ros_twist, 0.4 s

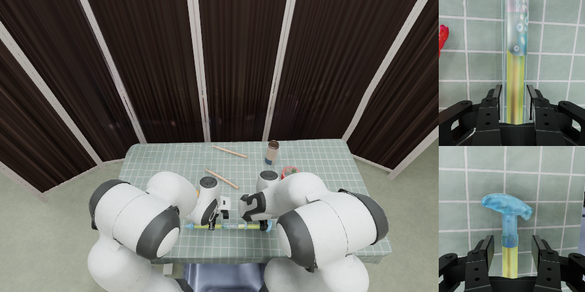R 292 -175 65, -21 -1 -98, -98 0 21, 40. L 292 59 53, -13 0 -99, -99 -1 13, 25. Camera -116 -9 1147, 63 3 -77, 1 -100 -3

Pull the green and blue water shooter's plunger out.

right_twist: {linear: {x: -0.001, y: 0.000, z: -0.027}, angular: {x: 0.01, y: 0.00, z: -0.01}}
right_gripper: {position: 0.000}
left_twist: {linear: {x: 0.000, y: 0.000, z: 0.000}, angular: {x: 0.00, y: 0.00, z: 0.00}}
left_gripper: {position: 0.000}
